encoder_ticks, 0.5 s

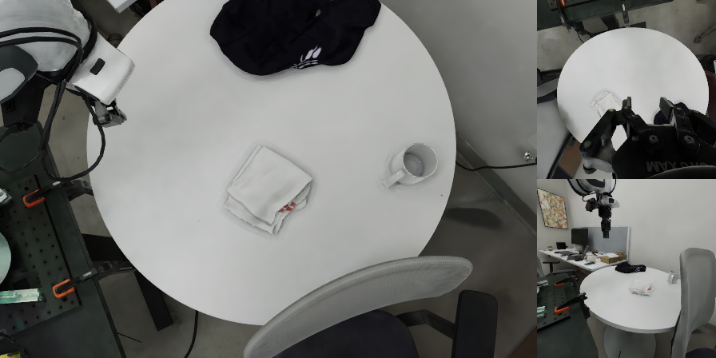R joints 1 -17 14 -145 2 129 22, 417 106 357, 1 -3 -100, 16 99 -2, 50. Camera 547 -225 1065, 7 16 -99, 92 -39 0
2060,1852,2204,396,2071,3520,2303,50

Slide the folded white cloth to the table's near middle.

1990,2131,2139,492,2002,3696,2172,50
